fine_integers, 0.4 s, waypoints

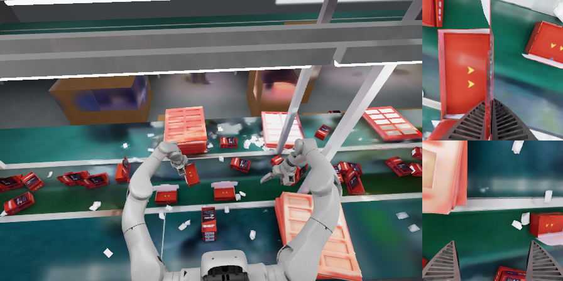R 557 -363 200, 10 25 -96, 0 97 25, 118. L 709 190 184, 32 -4 -95, -25 96 -13, 3. Camera -107 34 1324, 68 -3 -73, -6 -100 -2
55693,-36331,20026,185,30158,3798,11793,70897,19038,18384,-3847,27929,-1228,300

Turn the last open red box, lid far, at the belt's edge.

55705,-36303,20042,171,30149,3821,11813,69555,17264,16606,485,28307,-811,0
